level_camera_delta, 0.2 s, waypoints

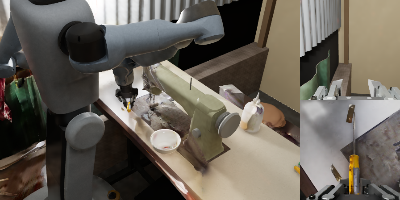R -87 889 1125, 5 96 27, 100 -5 0, 17. L -47 775 1500, 75 21 63, 65 0 -76, 42. Camera 909, 0 60 80, 100 0 0

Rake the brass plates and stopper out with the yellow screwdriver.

R508485486499501501483 L500500500500500500501
